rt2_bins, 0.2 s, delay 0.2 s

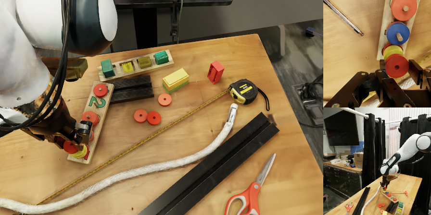R 688 -103 75, 8 4 -100, 11 99 5, 36. Camera 869 92 601, -46 0 -89, 0 100 0

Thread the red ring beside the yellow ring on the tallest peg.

0 129 128 124 130 141 129 254
